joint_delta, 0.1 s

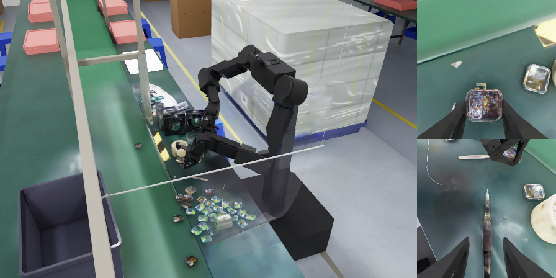R joints -38 46 86 -120 -47 -24 35, 318 -73 79, 42 55 -72, 80 -60 0, 41. L joints 24 -9 -41 89 19 22 -72, 468 44 47, 46 -17 -87, -32 -95 2, 42. Camera 869 1485 1225, -28 -78 -56, -94 34 0

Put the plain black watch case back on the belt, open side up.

R500500500500500500500501 L573472523399570399543487
